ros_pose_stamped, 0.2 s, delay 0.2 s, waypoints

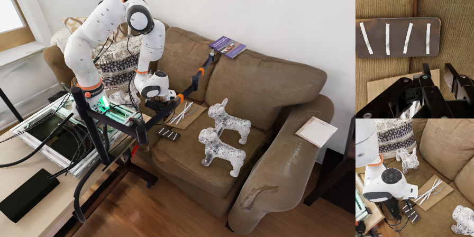R 259 -268 124, -3 0 -100, -3 100 0, 25. Camera -531 -898 1138, 59 38 -71, 55 -84 0
pose: {position: {x: 0.2586, y: -0.2685, z: 0.1244}, orientation: {x: 0.017, y: -1.000, z: -0.002, w: 0.013}}
gripper: {position: 0.0251}

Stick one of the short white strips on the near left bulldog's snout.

pose: {position: {x: 0.2582, y: -0.2677, z: 0.1212}, orientation: {x: 0.014, y: -1.000, z: 0.003, w: 0.020}}
gripper: {position: 0.0250}
